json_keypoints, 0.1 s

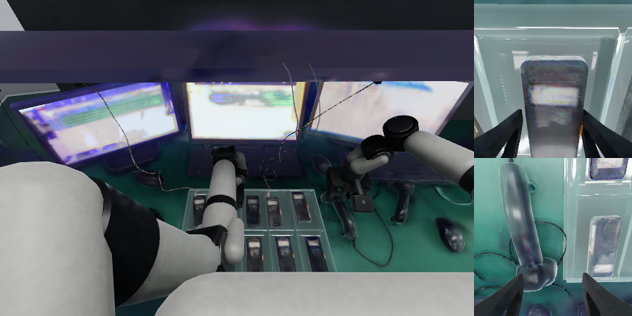R 466 -243 124, 0 0 -100, 1 100 0, 52. L 490 88 18, 1 1 -100, 0 -100 -1, 51. Base. Camera 63 61 695, 70 0 -72, 0 -100 0
{"right": {"points": [465.3, -243.2, 244.3, 465.3, -278.8, 124.1, 465.8, -206.6, 124.4]}, "left": {"points": [489.5, 87.1, 137.8, 490.4, 52.5, 17.5, 490.4, 123.8, 18.1]}, "base": [0.0, 0.0, 0.000]}

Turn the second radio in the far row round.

{"right": {"points": [465.3, -243.0, 244.3, 465.4, -278.6, 124.2, 466.0, -206.5, 124.4]}, "left": {"points": [488.9, 89.1, 136.9, 489.7, 50.3, 16.4, 489.7, 131.0, 17.4]}}
